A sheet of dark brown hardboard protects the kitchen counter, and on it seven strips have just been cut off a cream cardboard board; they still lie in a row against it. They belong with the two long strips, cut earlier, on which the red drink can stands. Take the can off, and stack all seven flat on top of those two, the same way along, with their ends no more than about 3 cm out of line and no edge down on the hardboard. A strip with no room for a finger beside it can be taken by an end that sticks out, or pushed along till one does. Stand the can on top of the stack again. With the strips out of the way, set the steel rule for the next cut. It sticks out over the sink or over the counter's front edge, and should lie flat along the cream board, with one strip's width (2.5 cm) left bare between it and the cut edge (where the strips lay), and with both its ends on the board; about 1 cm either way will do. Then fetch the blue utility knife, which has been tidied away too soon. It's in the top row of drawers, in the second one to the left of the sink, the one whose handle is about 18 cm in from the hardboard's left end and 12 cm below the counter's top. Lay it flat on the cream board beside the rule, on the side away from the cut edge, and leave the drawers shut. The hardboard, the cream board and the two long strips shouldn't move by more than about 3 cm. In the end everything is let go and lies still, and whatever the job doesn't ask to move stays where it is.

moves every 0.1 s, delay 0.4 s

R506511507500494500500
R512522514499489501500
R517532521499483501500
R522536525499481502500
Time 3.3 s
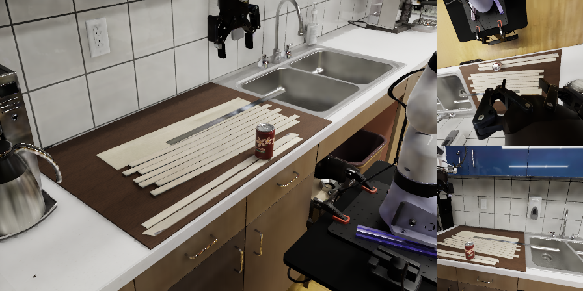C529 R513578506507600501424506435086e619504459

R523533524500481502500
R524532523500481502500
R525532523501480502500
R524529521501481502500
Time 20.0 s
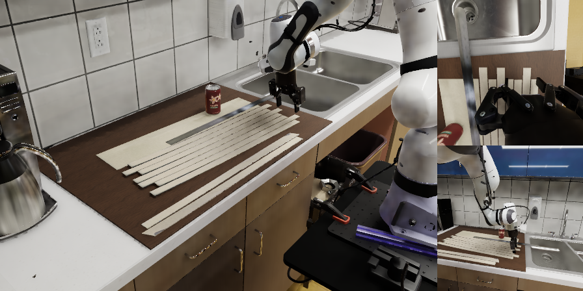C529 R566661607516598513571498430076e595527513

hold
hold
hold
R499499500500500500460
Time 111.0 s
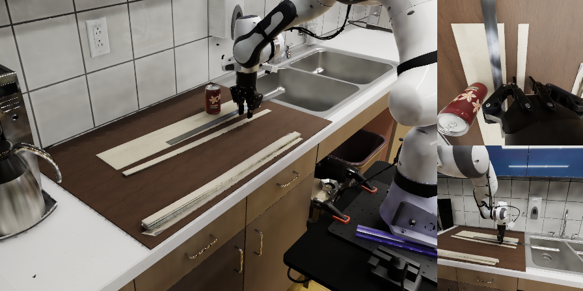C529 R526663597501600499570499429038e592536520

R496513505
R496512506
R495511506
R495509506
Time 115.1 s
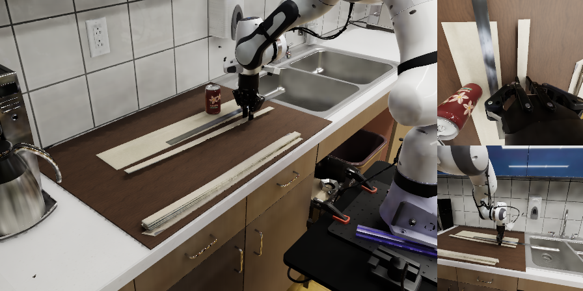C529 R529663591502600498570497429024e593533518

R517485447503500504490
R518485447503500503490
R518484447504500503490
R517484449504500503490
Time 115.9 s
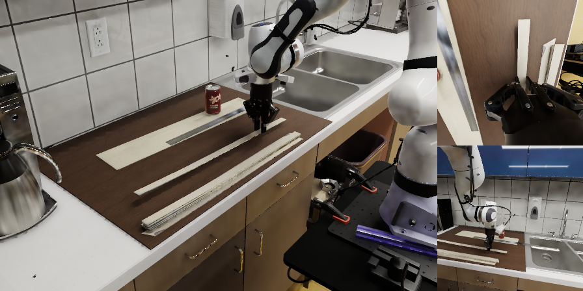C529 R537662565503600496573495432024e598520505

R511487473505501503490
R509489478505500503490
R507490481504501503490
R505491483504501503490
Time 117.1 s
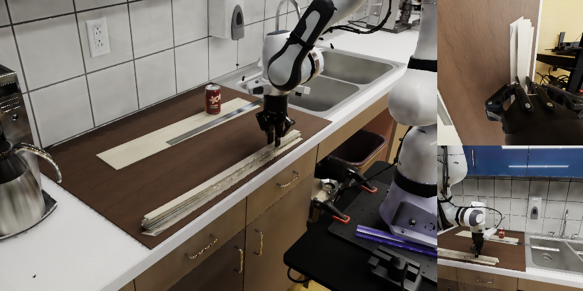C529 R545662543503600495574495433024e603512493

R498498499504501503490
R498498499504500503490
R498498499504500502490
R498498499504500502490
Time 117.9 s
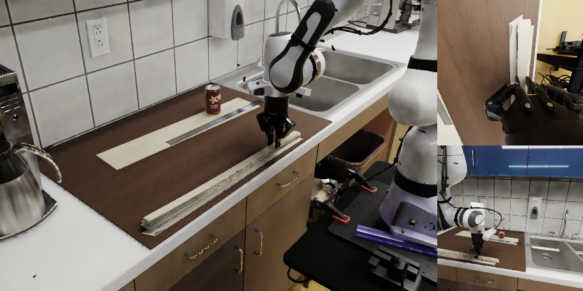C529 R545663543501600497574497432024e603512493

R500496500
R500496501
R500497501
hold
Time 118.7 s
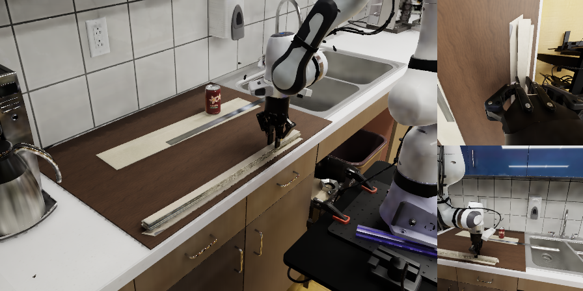C529 R545662543499600499574500432024e603511491

R500501500500500499540
R500501500500500499540
R500501499499500500540
R500501500499500500540
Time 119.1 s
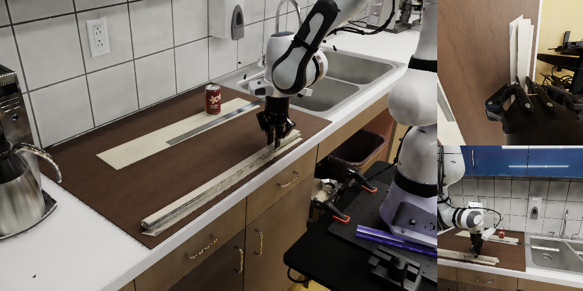C529 R545662543499600499574500432024e603511491

R500501500499500500537
R500501500499500500529
R500501500499500500520
R500501500499500500511
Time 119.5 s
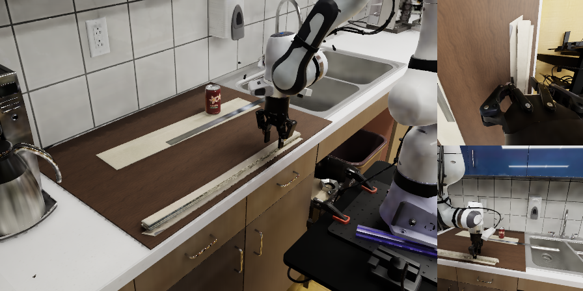C529 R545662543500600500574500432053e603511491

hold
hold
hold
hold
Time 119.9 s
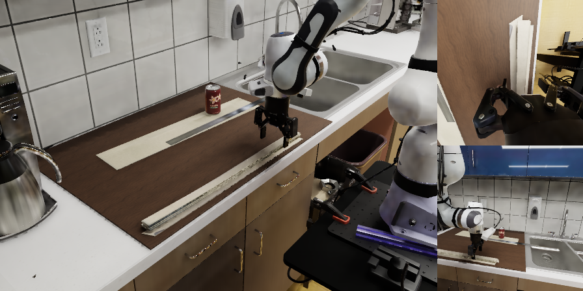C529 R545662543500600500574500432085e603511491

hold
hold
hold
hold
R498487503
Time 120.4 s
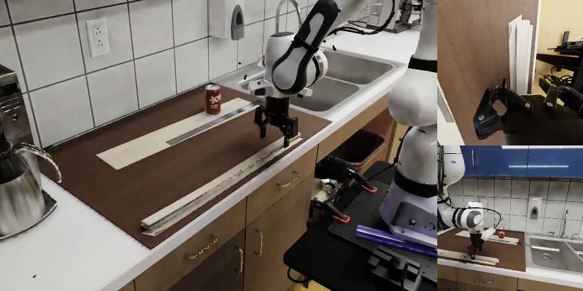C529 R545662542500600499573500432086e603511491

R497474505
R490468515
R484464524
R482467529
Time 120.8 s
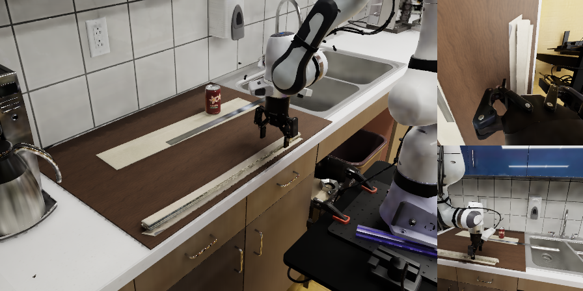C529 R545662542500600499574499432086e603511491

R479474533
R477480536
R475486539
R474490542
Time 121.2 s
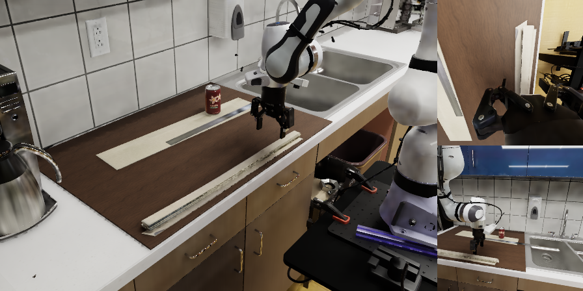C529 R542655547500600498574499432086e604510489

R474493544
R475493546
R475493547
R474493548502499497500
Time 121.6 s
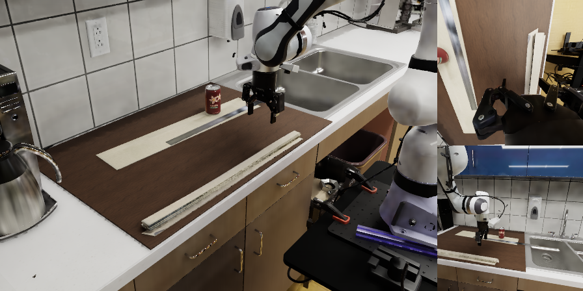C529 R534647556499600499573500432086e603511491

R474492547502499497500
R472492547502500497500
R471492547502500498500
R471493547502500498500
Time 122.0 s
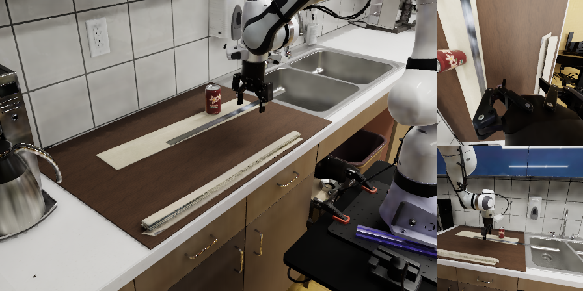C529 R527643568498600498573500432086e600515499

R471494548502500497500
R471495549502500497500
R471495550503500497500
R470497551503500497500
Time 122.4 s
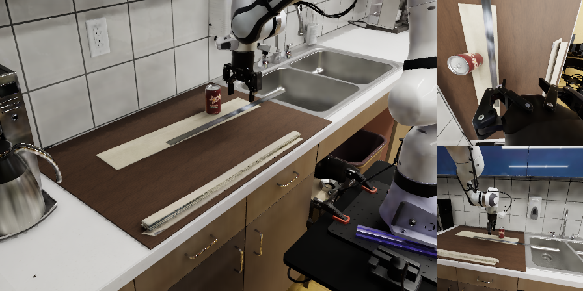C529 R518639581498600498574500432086e596522507

R470498551503500497500
R471499549503500498500
R477501540503500498500
R480503537503500498500
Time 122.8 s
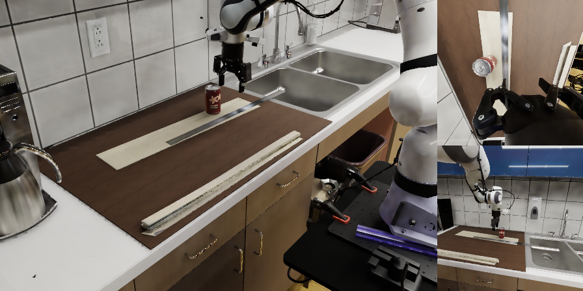C529 R511636591498600497574499433086e592528513

R483503534503500497500
R485502532503500497500
R486501529504500497500
R488502526504500497500
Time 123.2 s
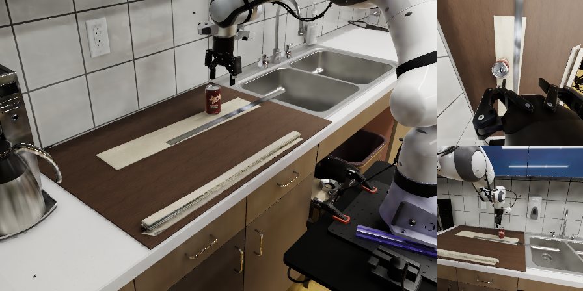C529 R504634601498600497574499432086e587538519

R490502523504500497500
R491502521504500497500
R492501520504501498500
R493501520505501498500
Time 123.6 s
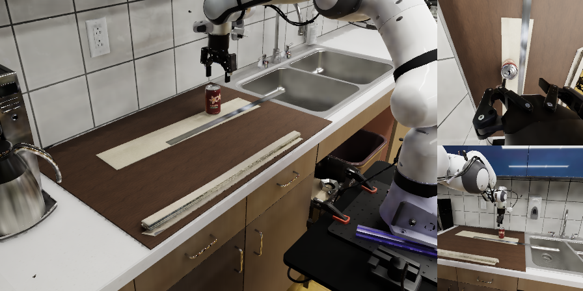C529 R500634607498600496574499433086e583547523

R494501520505500497500
R496501517505500497500
R497502514504500497500
R498502512504500497500
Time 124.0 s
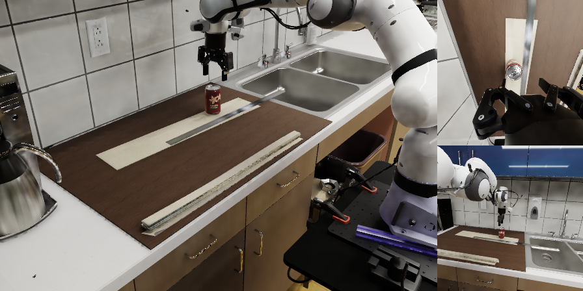C529 R498634610498600496574498432086e580553525

R500502511504500497500
R500502510505501497500
R501502510505501497500
R500501507504501498500
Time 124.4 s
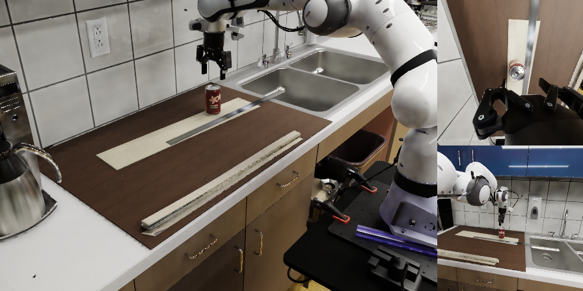C529 R496634612498600496574498433086e578557525

R499501505503501499500
R499501503
R499500502
hold
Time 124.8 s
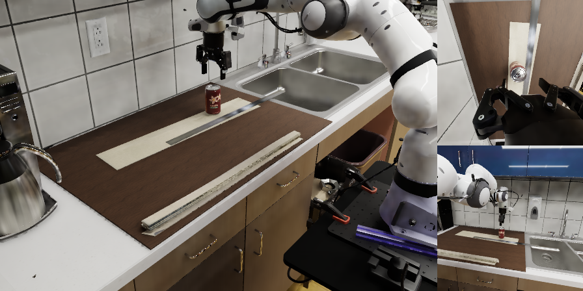C529 R497634613500600498574499433086e577559526

hold
hold
hold
hold
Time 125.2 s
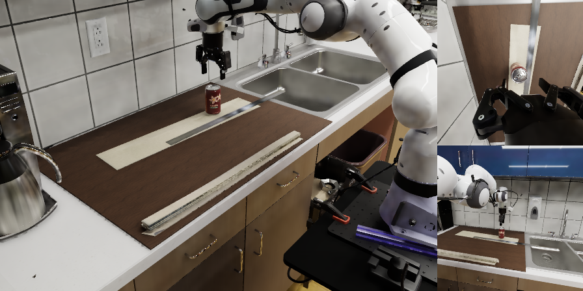C529 R497634614501600499574499433086e576559525

hold
hold
hold
hold
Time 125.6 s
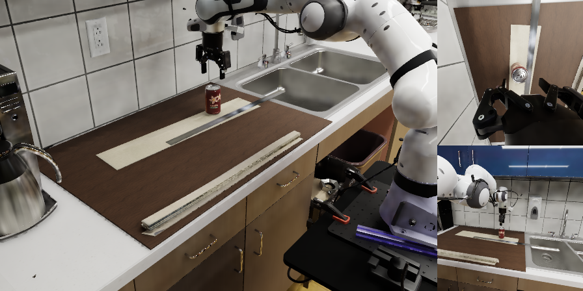C529 R496634614501600500574500432086e576559525

R501512499
R501523499
R502532499
R503535500
R503531500
R503519500
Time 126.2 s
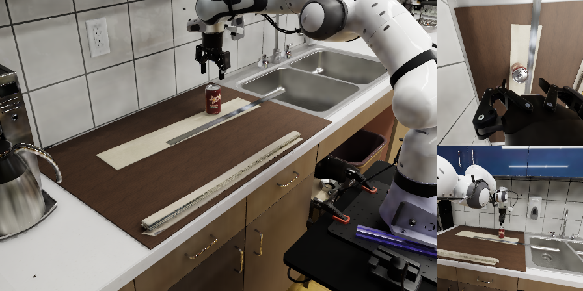C529 R496635614500600500574500432086e576560526

R502513500
R502510500
R502509500
R503510500
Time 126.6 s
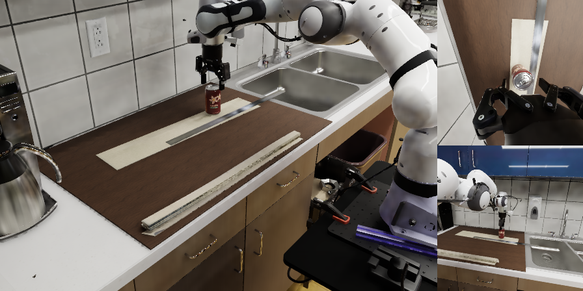C529 R496646614500600500574500432086e576562526

R503510500
R503510500
R503510500
R503508500
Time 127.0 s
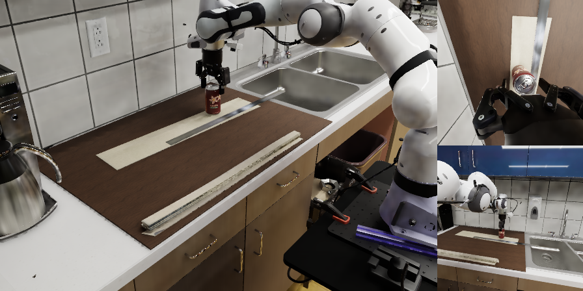C529 R496649614500600500574500432086e576564527

R503505500
R502502500
R502500500
R502500500
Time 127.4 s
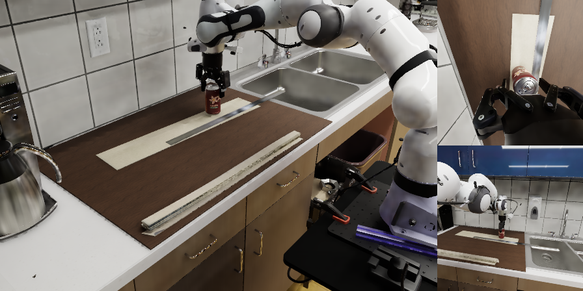C529 R496652614500600500574500433086e576565527

R502500500
hold
hold
hold
hold
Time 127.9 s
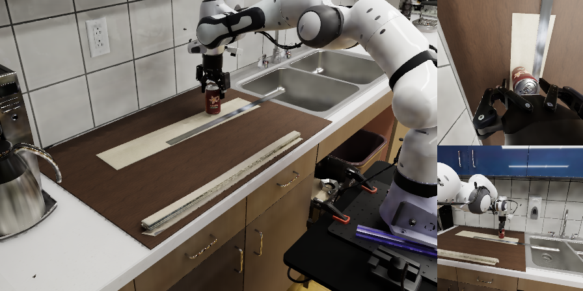C529 R496653615500600500574500432086e576565527

R500498499
R500498499
R500498499
R500498499
R500498499
R500498499
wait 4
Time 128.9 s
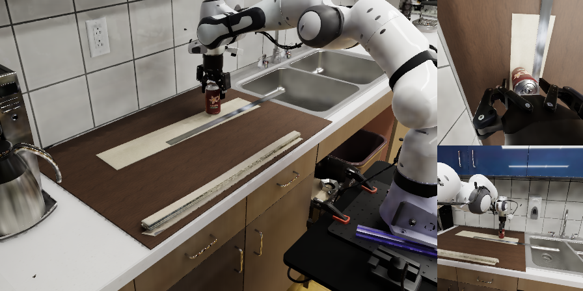C529 R496653615500600500574500432086e576565527

hold
hold
hold
R500500500500500500460
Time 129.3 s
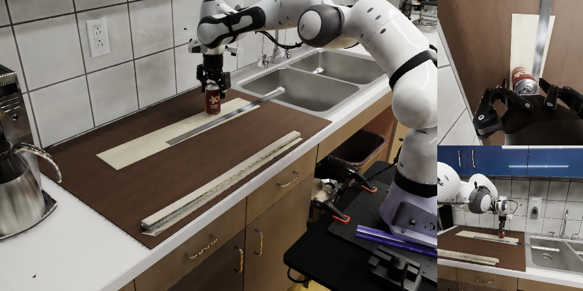C529 R496653615500600500574500432086e576565527

R500500500500500500460
R500500500500500500460
R500500500500500500460
R501487499500500500460
R501473498500500500460
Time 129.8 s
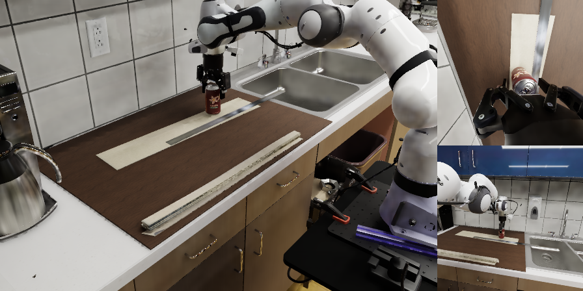C529 R497653614500600500574500432080e576565527

R507467486500500500460
R514464474499500499460
R517469468
R522478462
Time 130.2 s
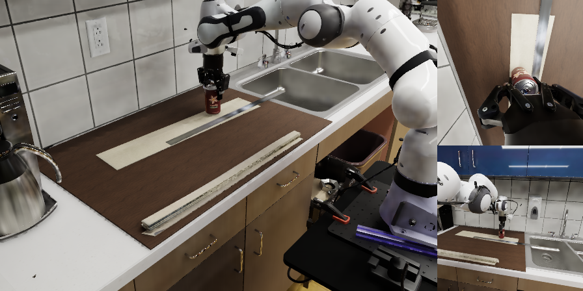C529 R496652614500600500574500432058e577563527

R525487457
R526494456
R528496454
R528495453
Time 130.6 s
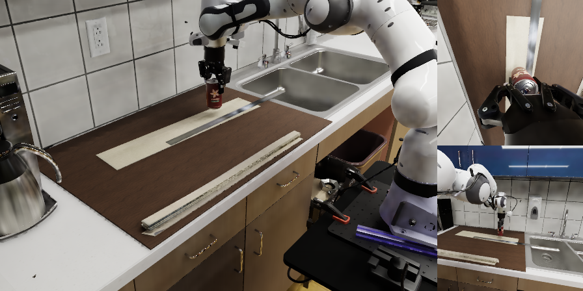C529 R498644609501600500574499432058e580553525

R527493455
R527492455
R526491455
R524490458500502503490
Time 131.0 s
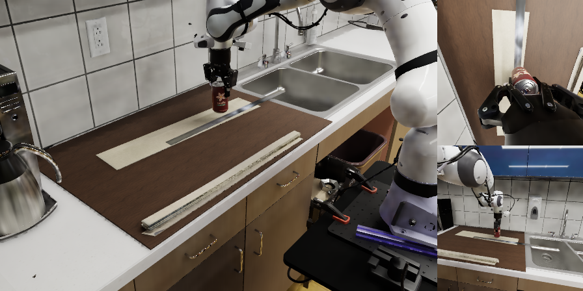C529 R505644596502600499574498433058e586538518

R524490458500502503490
R523490458500502503490
R522490460500502503490
R521489460500503503490
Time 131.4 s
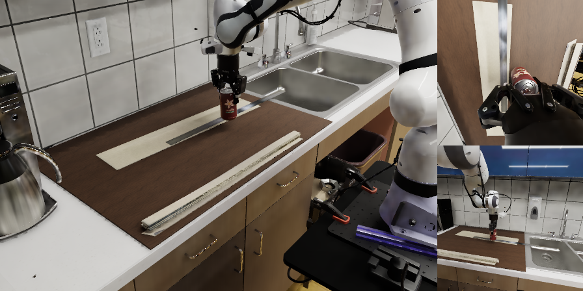C529 R512644583503600499575497434058e591528511

R521489460501503503490
R519488463501503503490
R519488462501502504490
R519488462501502504490
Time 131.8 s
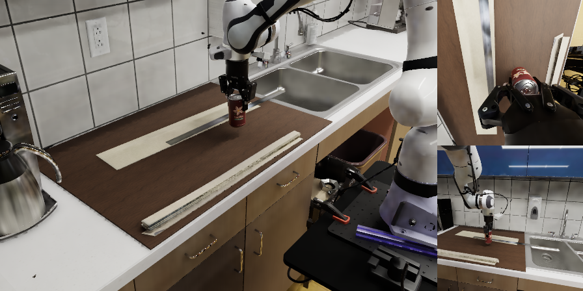C529 R518644571503600499575497434058e595520504

R518488464501502504490
R518487464501502503490
R517487465501502503490
R515486467501502504490
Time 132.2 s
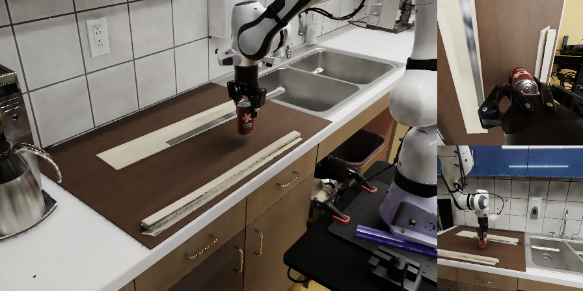C529 R525645557503600499575497434058e600514494

R509486479501502504490
R506487483501501504490
R503488487501501504490
R500490488501500504490
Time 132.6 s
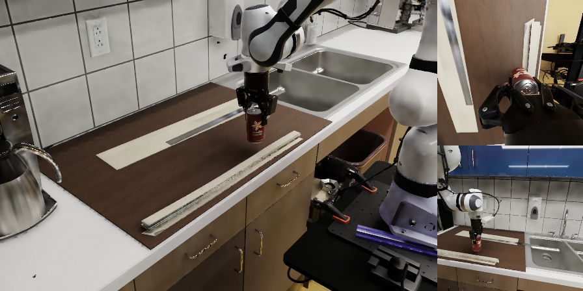C529 R532645544504600499574496433058e603509485

R498490489501500505490
R495490491501500505490
R493489495500500505490
R491491499500499504490
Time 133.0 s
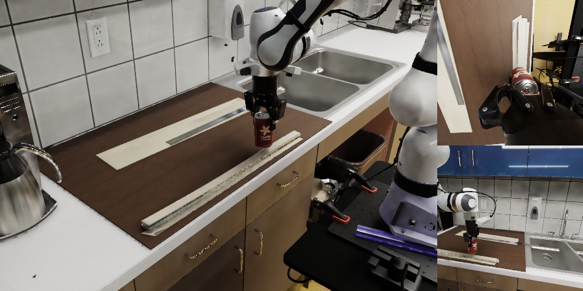C529 R537645538505600499573496432058e606507479

R489493501500499504490
R488496502500499505490
R488497502500499505490
R487497502500499505490
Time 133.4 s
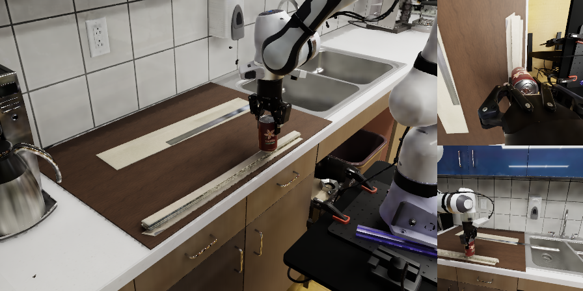C529 R540645534504600499573496432058e607506475

R486495503500499504490
R485493505500499504490
R484492506500499504490
R484491507500499504490
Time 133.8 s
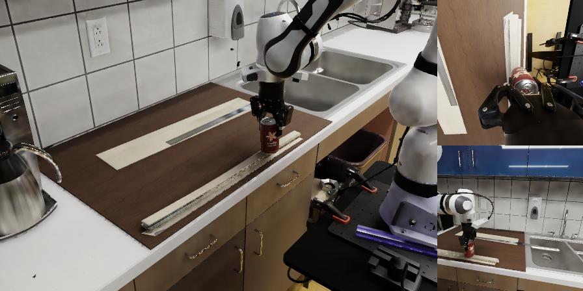C529 R541647533504600500573497432058e607506475

R484491507500499504490
R484491507500499504490
R485492506500500504490
R488493505500500503490
R493496504
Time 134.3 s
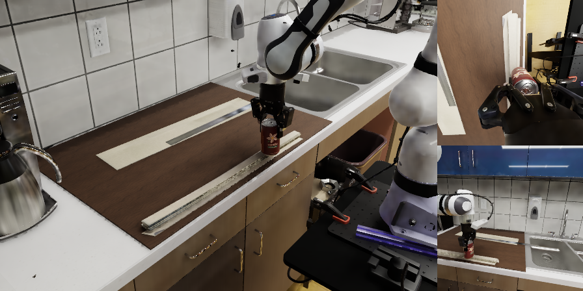C529 R541647532504600500573497432058e607506475

R497499502
hold
R502502500
R501502500
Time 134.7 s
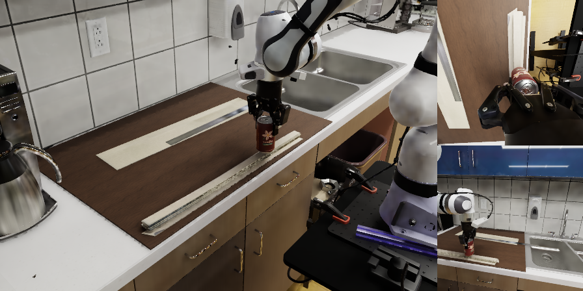C529 R537645533501600501574500432058e607506475

R501502499
R501502499
hold
hold
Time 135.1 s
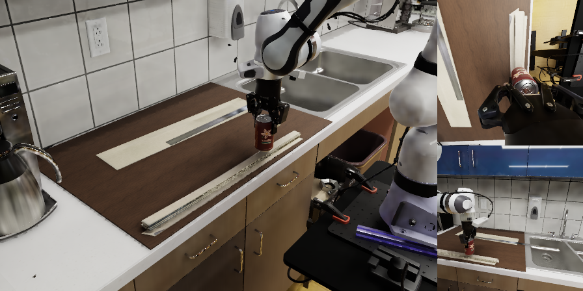C529 R537645534500600501574500432058e607506475

hold
hold
hold
hold
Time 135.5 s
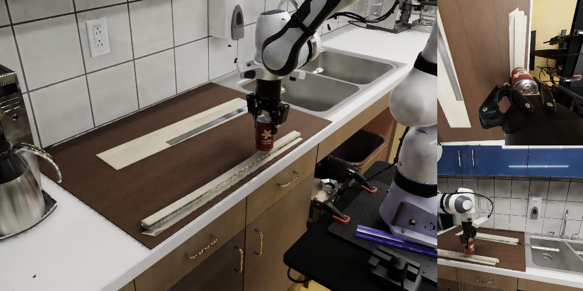C529 R537645534500600500574500432058e607506475

R500503500
R500506500
R500507500
R500509501
R500509502
R500509502
R500509502
R500507503
